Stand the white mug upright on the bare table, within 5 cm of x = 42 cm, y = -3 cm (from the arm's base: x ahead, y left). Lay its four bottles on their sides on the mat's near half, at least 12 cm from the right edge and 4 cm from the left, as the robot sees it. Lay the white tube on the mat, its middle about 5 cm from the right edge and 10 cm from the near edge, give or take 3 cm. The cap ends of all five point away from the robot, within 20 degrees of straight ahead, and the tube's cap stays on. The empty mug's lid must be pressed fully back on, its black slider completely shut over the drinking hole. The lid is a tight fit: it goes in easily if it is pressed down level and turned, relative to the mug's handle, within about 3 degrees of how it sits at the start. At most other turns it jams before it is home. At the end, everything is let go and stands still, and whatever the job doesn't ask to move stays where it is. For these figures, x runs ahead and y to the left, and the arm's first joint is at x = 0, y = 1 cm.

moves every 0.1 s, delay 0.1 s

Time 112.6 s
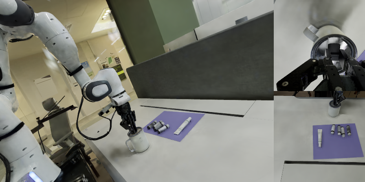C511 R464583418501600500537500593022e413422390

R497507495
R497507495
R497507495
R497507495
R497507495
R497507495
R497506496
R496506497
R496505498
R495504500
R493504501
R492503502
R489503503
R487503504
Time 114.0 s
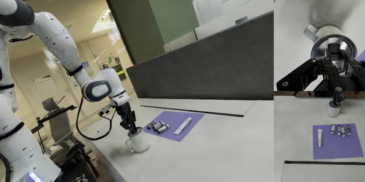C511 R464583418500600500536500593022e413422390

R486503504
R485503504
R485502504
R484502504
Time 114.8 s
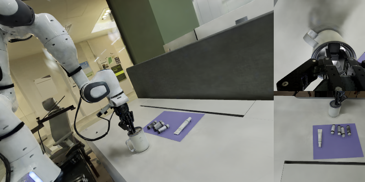C511 R462584420501600500535499594022e412422391

R488502501
R488502501
R488502501
R488502500
R489502499
R490502499
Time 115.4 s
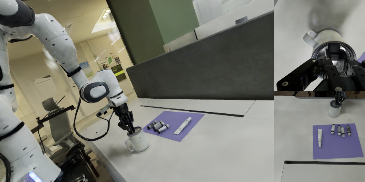C511 R460584421501600500535499594022e412422391

R492502498
R494502497
R494502497
R495502497
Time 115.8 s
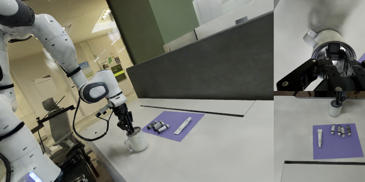C511 R460584421501600500535499594022e411422391

R495502497
R495502497
R495502497
R495502497
R495502497
R495502497
R495502497
R496502499
R497502500
R497501500
R498500500
R498500500500500501514
R498500500500500501506
R498500500500500501506
hold
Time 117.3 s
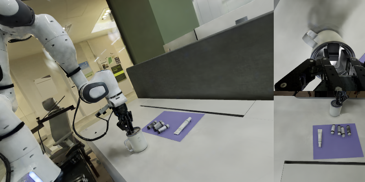C511 R459584421500600500535499594027e411422391

hold
R501499499
R501499499
R502499499
R502499499
R502499499
R502499499
R502494499
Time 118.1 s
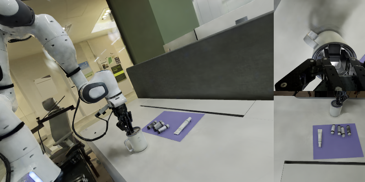C511 R459584421500600501535499594027e411421391

R502489499
R502474498
R503459498
R508445498500499500540
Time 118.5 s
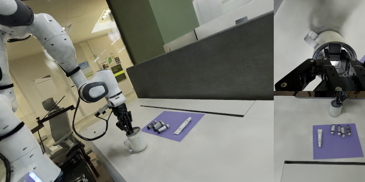C511 R459582421499600500536501593027e408419389

R511436497500499499540
R511442496501499499540
R511452495501499498532
R507469495501498498523
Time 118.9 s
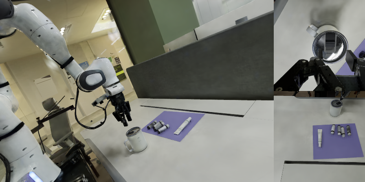C511 R462567420499600500537501593056e400414384

R503482496500498499515
R501490497500497499506
R500493498
R501493498
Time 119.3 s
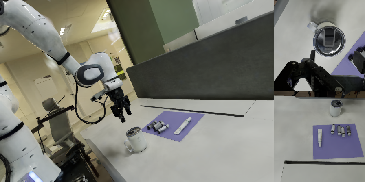C511 R462564420499600500537501593071e397412381

R501493498
R501493498
R501494498
R501496498
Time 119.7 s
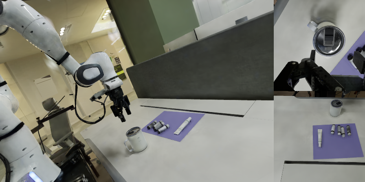C511 R463563420500600500535500594071e396412381

R501498498
R501500498
R501501498
R501501499
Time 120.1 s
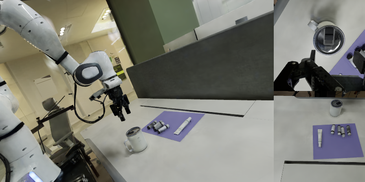C511 R463562420500600500535500594071e395411380

hold
hold
hold
hold
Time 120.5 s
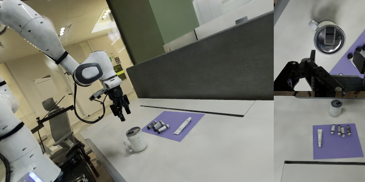C511 R463562419500600500535500594071e395411380

hold
hold
hold
hold
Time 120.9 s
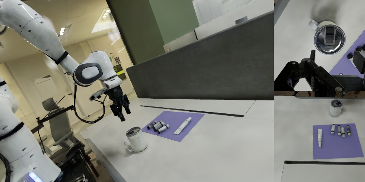C511 R463562419500600500534500594071e395411380

hold
hold
hold
hold
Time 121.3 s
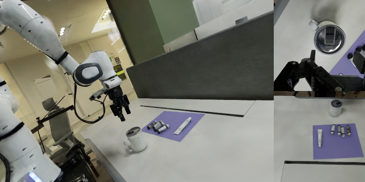C511 R463562419500600500534500594071e395411380

hold
hold
hold
hold
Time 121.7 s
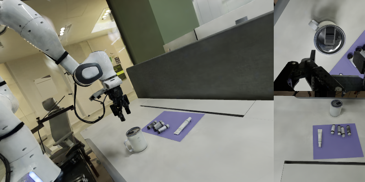C511 R463562419500600500534500594071e395411380

done
